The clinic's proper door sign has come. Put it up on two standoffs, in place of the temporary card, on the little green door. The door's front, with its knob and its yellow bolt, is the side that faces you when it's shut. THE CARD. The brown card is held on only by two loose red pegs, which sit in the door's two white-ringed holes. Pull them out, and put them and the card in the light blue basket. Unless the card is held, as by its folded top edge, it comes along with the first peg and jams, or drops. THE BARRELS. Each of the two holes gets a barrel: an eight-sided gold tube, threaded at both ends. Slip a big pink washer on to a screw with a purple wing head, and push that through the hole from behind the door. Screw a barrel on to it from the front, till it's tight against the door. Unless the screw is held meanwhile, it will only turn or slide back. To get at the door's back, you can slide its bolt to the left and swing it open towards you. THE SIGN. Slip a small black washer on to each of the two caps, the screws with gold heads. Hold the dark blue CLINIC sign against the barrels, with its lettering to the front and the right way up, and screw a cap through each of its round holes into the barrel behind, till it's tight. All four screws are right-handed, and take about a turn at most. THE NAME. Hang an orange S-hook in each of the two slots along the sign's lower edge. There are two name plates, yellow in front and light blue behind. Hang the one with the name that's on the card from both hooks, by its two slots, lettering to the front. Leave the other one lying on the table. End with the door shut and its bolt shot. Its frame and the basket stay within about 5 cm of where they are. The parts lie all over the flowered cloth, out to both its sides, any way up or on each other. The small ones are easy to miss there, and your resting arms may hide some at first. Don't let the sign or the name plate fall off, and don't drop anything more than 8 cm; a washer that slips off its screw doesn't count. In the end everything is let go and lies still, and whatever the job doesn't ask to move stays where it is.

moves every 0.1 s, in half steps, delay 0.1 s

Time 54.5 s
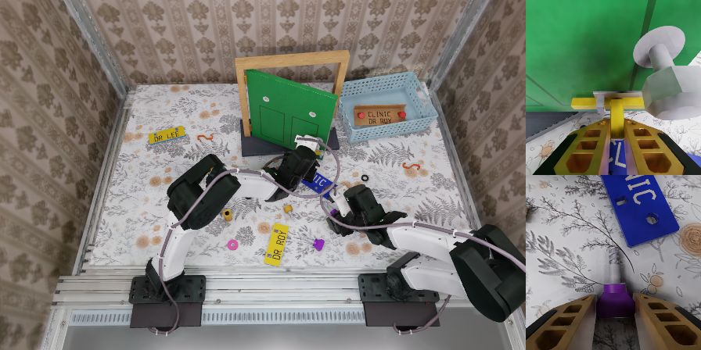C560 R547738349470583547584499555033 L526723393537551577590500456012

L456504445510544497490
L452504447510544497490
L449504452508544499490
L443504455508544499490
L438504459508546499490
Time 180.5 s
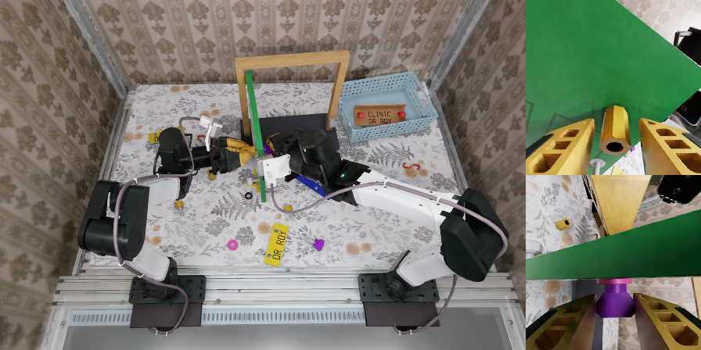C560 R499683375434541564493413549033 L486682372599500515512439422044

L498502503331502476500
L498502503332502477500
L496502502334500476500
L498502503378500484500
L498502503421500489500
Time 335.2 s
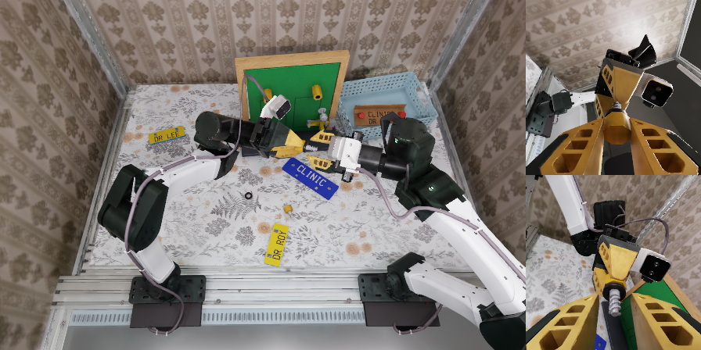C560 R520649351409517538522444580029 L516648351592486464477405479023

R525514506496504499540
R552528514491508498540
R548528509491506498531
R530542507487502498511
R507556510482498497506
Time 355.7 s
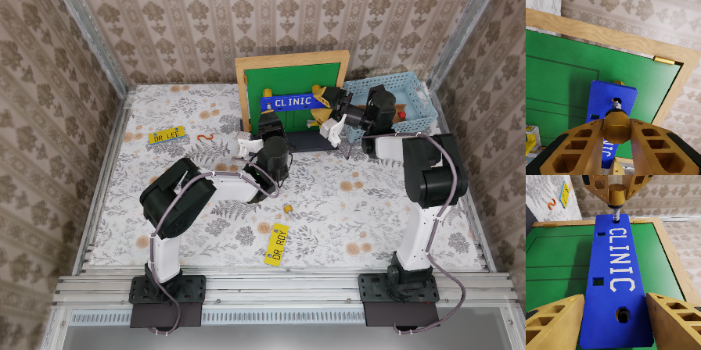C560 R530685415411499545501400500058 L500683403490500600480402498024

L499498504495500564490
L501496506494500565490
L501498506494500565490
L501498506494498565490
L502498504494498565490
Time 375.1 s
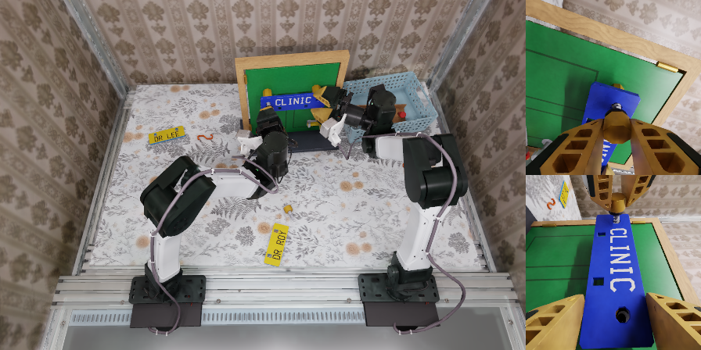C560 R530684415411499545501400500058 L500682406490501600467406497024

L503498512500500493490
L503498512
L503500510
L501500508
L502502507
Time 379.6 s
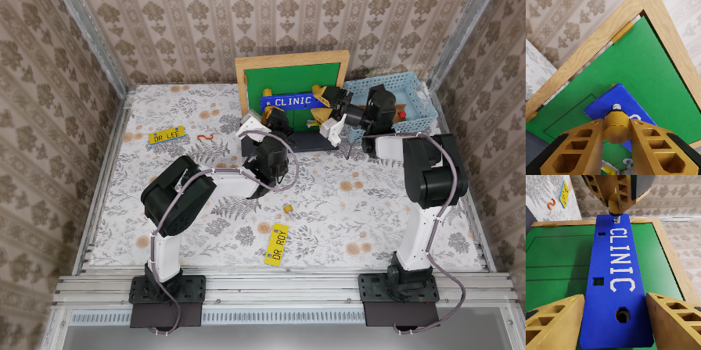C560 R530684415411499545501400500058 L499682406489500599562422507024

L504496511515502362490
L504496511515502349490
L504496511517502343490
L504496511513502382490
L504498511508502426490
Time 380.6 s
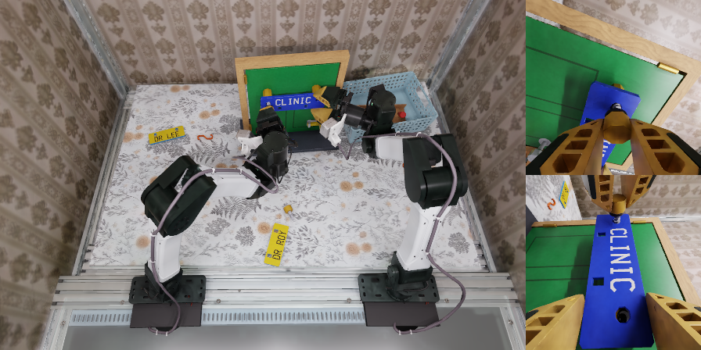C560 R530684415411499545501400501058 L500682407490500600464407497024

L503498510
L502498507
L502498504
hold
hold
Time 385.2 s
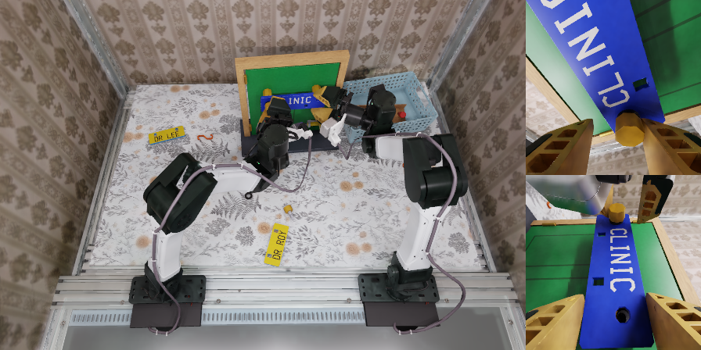C560 R530684416411499545501400500058 L499678410491498600465594499046

L490518497511502354500
L491518496514502344500
L491518496512502340500
L488520496512502337500
L488522496511500338500
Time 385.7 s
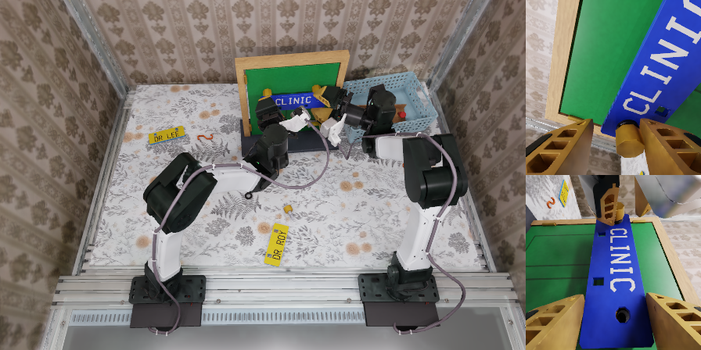C560 R530684416411499545501400500058 L499678411492497600548588507046

L486522495509500337500
L486524495509500337500
L485522496509500337500
L485522496509500337500
L485524496511500338500
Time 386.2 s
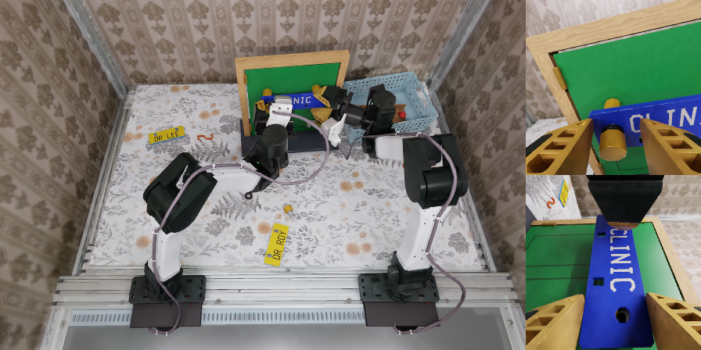C560 R530684416411499545501400500058 L500679411492497600599508508046

L484522495509500340500
L484524495509500340500
L489528494509502340500
L493528492509504340500
L496530492509506340500
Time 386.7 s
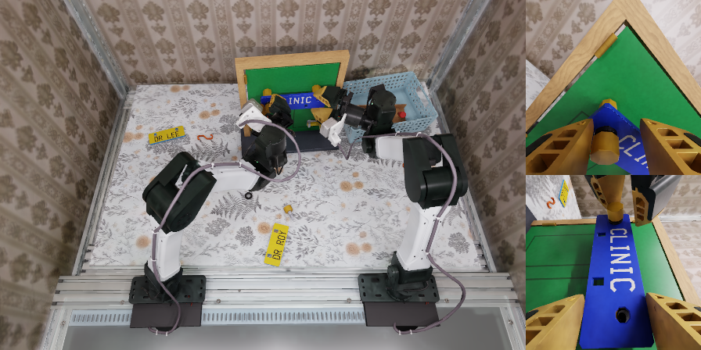C560 R530684416411499545501400500058 L498678412489496599569428505046

L502530491509508340500
L509528492512512340500
L516526492510514383500
L522522494505516426500
L522518494501516461500
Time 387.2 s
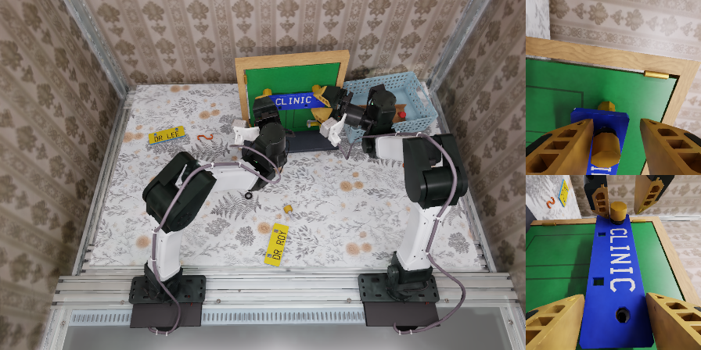C560 R530684416411499546501400500058 L495679411482499598481402495046

L522516494500516477500
L522514494498516486500
L522514494499514492500
L522514494499514494500
L522512494498514496500
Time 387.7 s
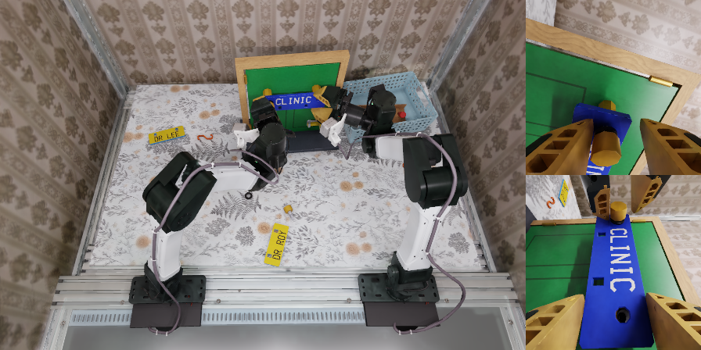C560 R530684416411499546501400500058 L495680411482499598470405494046

L520512493498514496460
L520514493498514496460
L516498492502512491474
L513496492502512494477
L513496492502512494477
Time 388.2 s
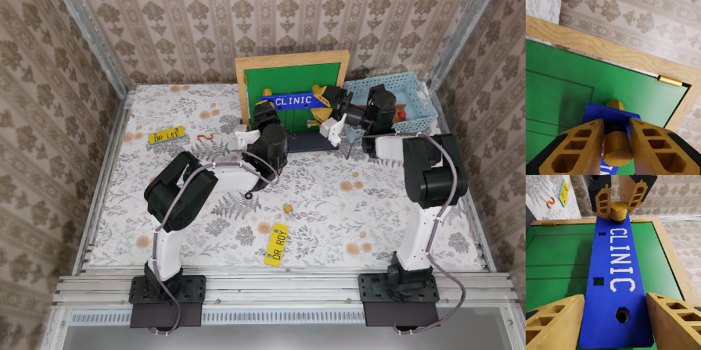C560 R530684416411499546501400500058 L496682412484501599470405496025

L513496492502512497477
L513496492501510498490
L513496492501510498490
L513496492501510498490
L513496492501510498490
L513496492501510498490
L513496492501510498490
L513496492501510498490
L513496492500510500490
L513494492498510519490
L513494492496510539490
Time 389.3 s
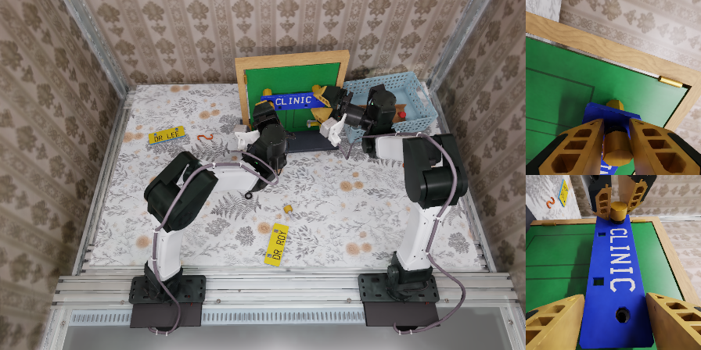C560 R530684416411499546501400500058 L496682412484501599468405496025

L513492492493508557490
L513494492491508568490
L513494492491508573490
L513494492490508577490
L514494495489508582490
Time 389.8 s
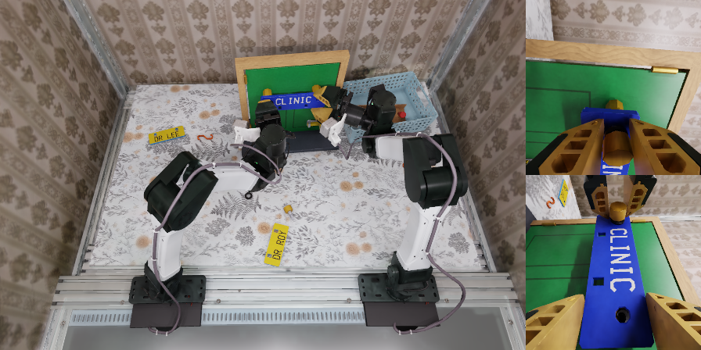C560 R530684416411499546501400500058 L496682412484500599494400499025

L514496495487508585490
L514496495486508586490
L514498495486508586490
L514498495484506588490
L515500494483506590490
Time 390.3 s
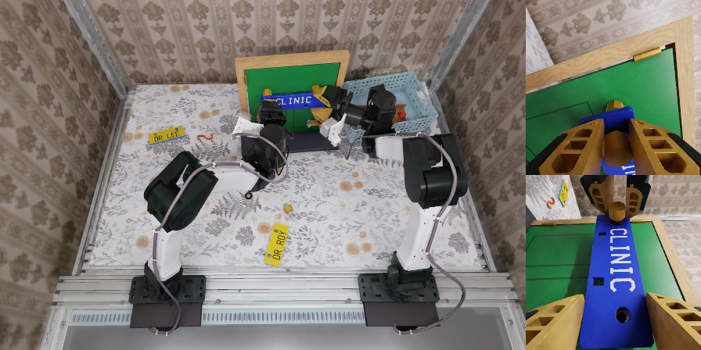C560 R530684416411499546501400500058 L496681412484498599533406503024

L516500495484506592490
L515502496482506594490
L515504496481506593490
L515506496481504593490
L515506496480504594490
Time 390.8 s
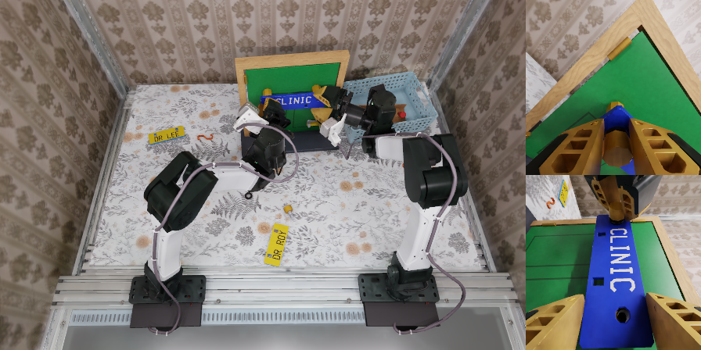C560 R530684416411499546501400500058 L496680412485496599567426507024

L515508496480504597490
L517510498479502599490
L500500500500500500490
L500500500500500500490
hold
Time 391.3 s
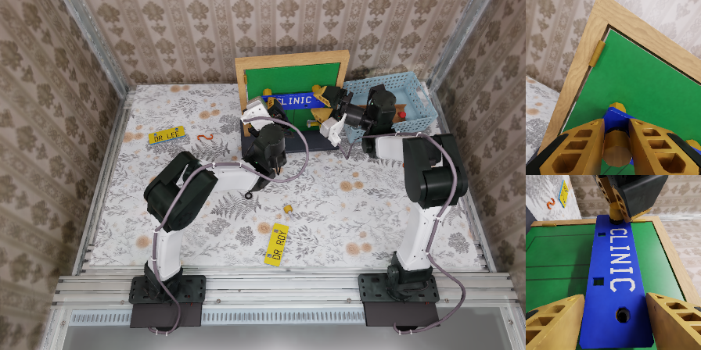C560 R530684416411499546501400501058 L496679412486495599585449510024

hold
hold
L505506496500500500523
L508510493500500500523
L509514492500500500520
L500530493495494504500
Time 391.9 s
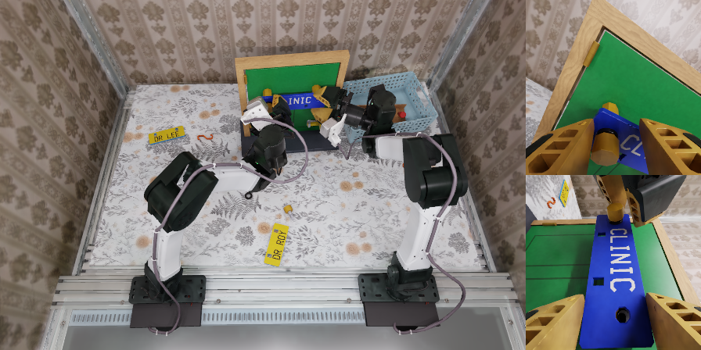C560 R530684416411499545501400499058 L498677411489492599583445505045

L499542492492492507500
L500548490491492508500
L500550490490492510500
L500548490487492510500
L502550491486494512500
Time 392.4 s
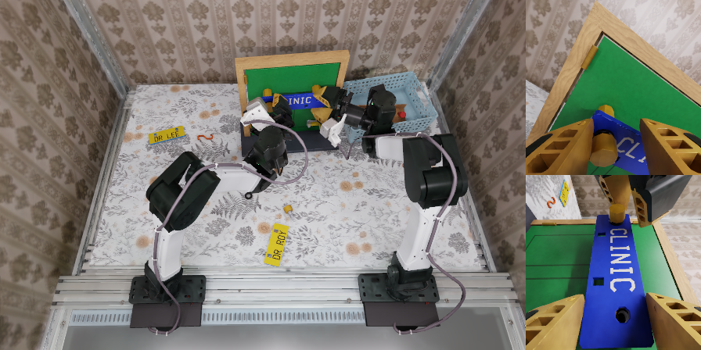C560 R530684415411499545500400499058 L498676411488490599581442504045

L500550493491498468500
L502550491496502425500
L502550491501506388500
L506550492505510369500
L515548494502512404500
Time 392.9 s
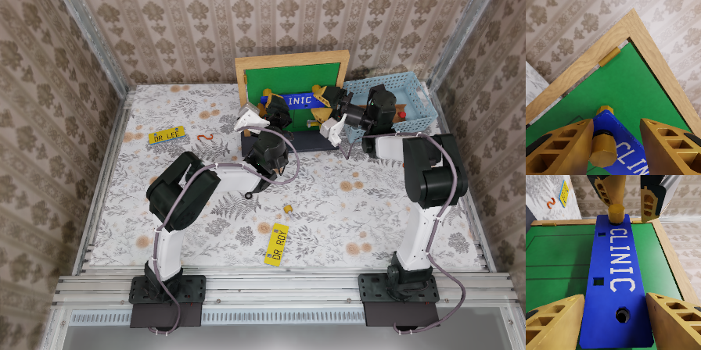C560 R530684416411499545501400500058 L496676411483491598554416501046

L522546494499514442500
L531544495494516475500
L535542496493518492500
L536542495492518501500
L538542496492518504500
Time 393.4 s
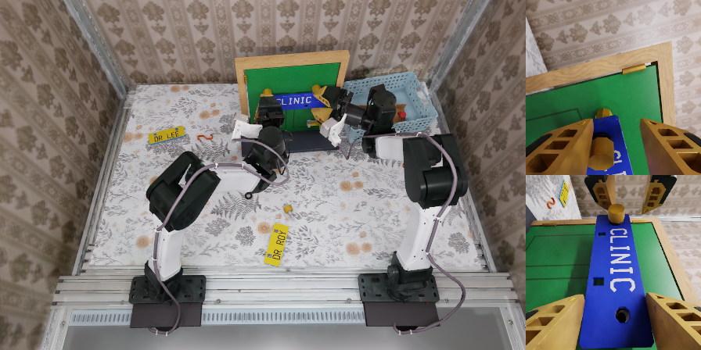C560 R530684416411499545501400500058 L494677410478492597522402497046

L538542496491518506500
L538542496491518506500
L538540496490518507460
L538540496490518507460
L542530497494520505474
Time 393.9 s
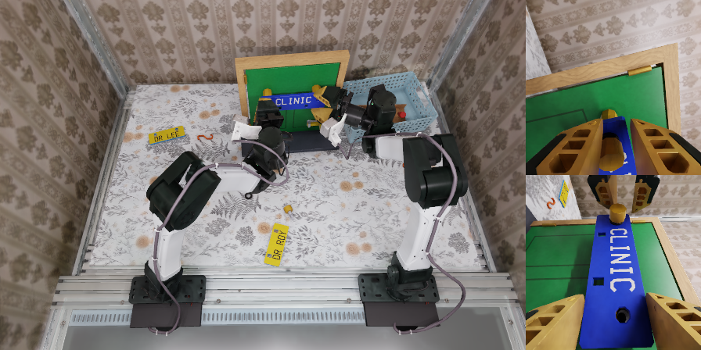C560 R530684416411499545501400500058 L493679410476494597522402499017

L550518493496526505493
L553518492496526505500
L552518494495526506500
L552518494495526506500
L552518494495526506500
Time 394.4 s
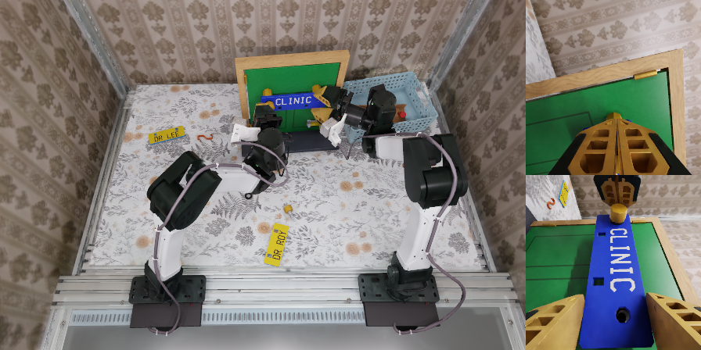C560 R530684416411499545501400500058 L492680410474494596520402500000

L552518494494526508500
L552518494496526509500
L552518494496526509500
L552518494496526509500
L552518494496526509500
L552518494496526509500
L552518494496526509500
L539514491495520506514
L524510491496514505511
L511506488498506503508
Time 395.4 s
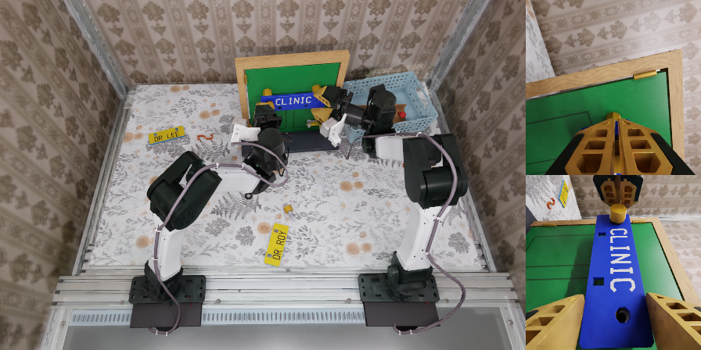C560 R530684416411499545501400500058 L492679410475494597519402499007

L497508488496498505500
L498508476
L500510463495500506500
L501514451492500507500
L496516445491496508500
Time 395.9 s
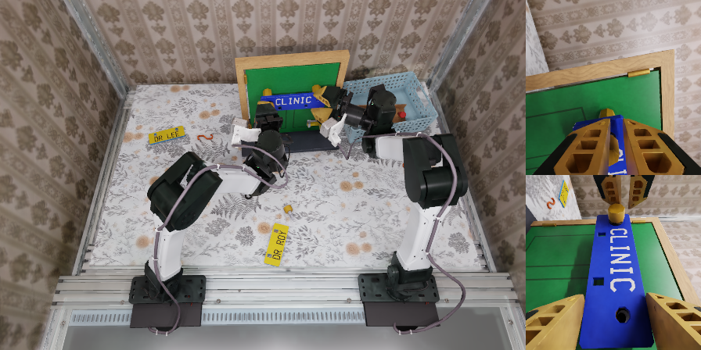C560 R530684416411499545501400500058 L494678408477492597516401495012

L498518459489498512500
L498520476489498514500
L494524488488498516500
L488524489488496516500
L490528490488496516500
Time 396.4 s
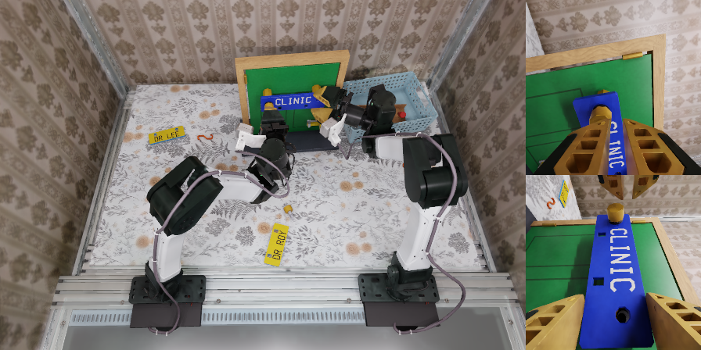C560 R530684416411499545501400500058 L498678404483491598515401493012

L494530491487498518500
L497532490487498518500
L499534492486498519500
L499534492484498518500
L495536494484496518500
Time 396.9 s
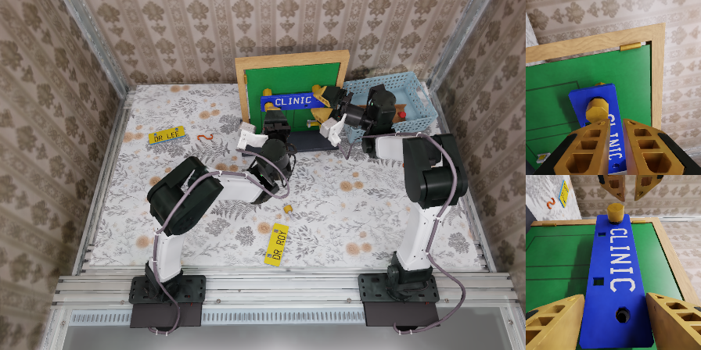C560 R530684416411499545501400500058 L501678403488490599515401492012

L489536494484494518500
L486536495484492518500
L484536495484490518500
L484538495484490518500
L484538495484490518500
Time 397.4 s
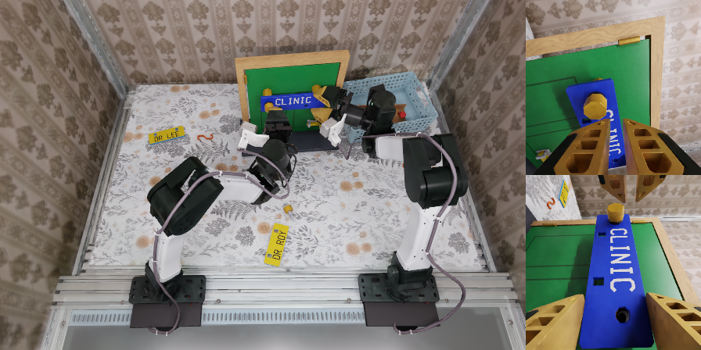C560 R530684416411499545501400500058 L502678403490490599515402491012

L484536495484490518500
L484532495485490516500
L486524495490492513500
L488512496494494508500
L492502497496496505500
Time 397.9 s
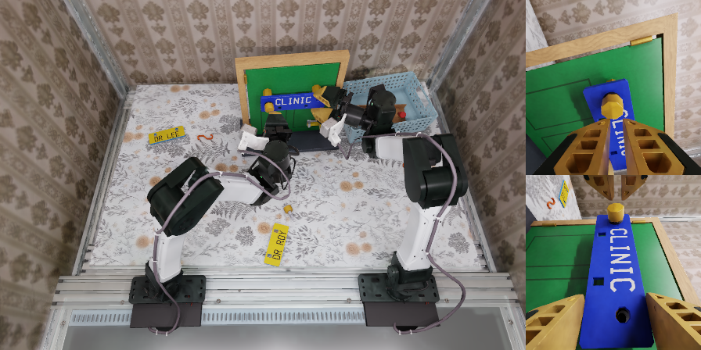C560 R530684416411499545501400500058 L501682403488495599521402498012

L496496499
L500494500
hold
hold
hold
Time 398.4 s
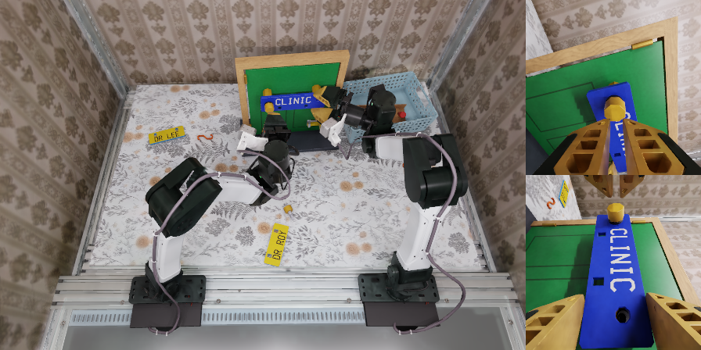C560 R530684416411499545501400500058 L500682402486496599523403499012

L500500503499504494530
L500498503500506490530
L499498504499506484517
L499498504497508480500
L501500506496510479500
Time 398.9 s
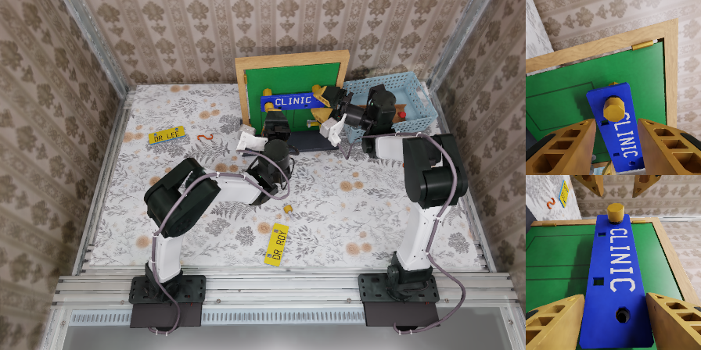C560 R530684416411499545501400500058 L500682402487497599521402500041

L504504505496512479500
L504506511498510483500
L501508518498508489500
L498508526499506492500
L497506530500504493500
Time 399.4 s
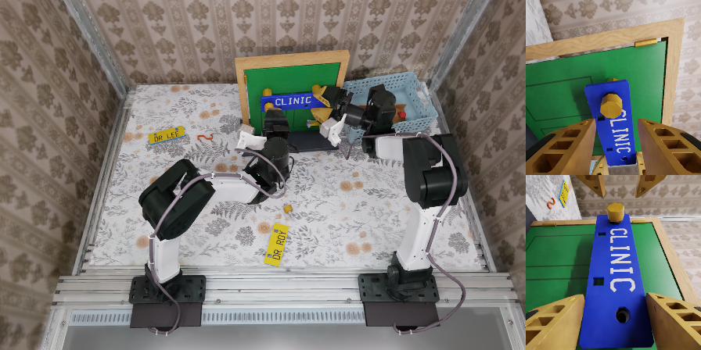C560 R530684416411499545501400500058 L500681403490500600514401501041

L501504526500504493500
L505502524500504493500
L509502524500504493500
L507500528502504494500
L506502529502504494500
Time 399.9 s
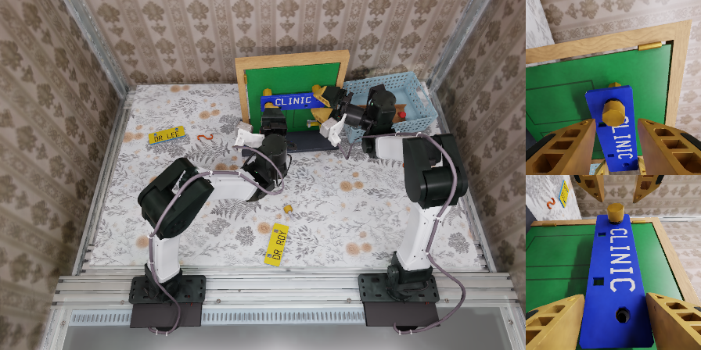C560 R530684416411499545501400500058 L499681404491500600513401501041

L506506532501504496500
L507508530
L510510527
L509514524
L509514524
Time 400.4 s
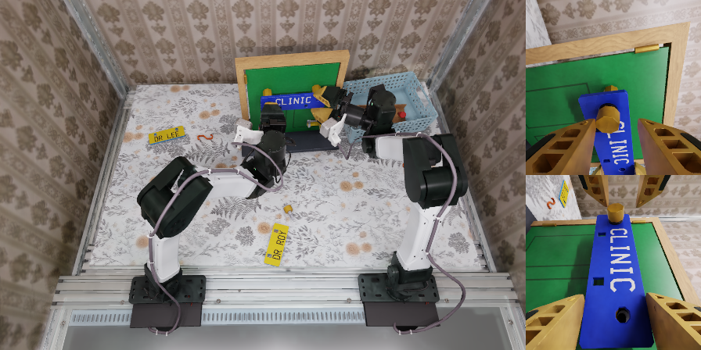C560 R530684416411499545501400500058 L499680406491500600513401501041

L509514524
L509514524
L509510522501504496500
L509508522501504496500
L509510522501504496500
L507508520501504496500
L504506518502502494500
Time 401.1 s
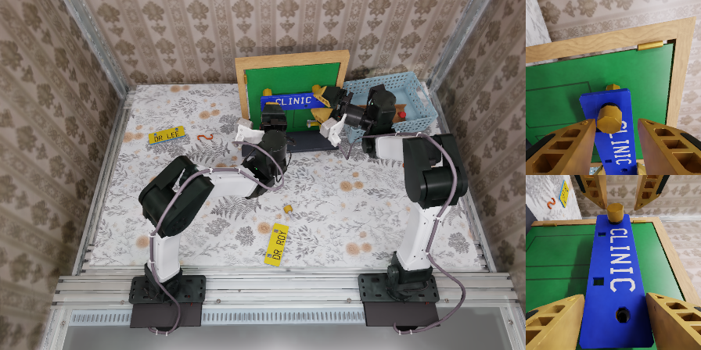C560 R530684416411499545501400500058 L499681407491500600513401501041

L506508509
L506506502
hold
L501496498
L501494498
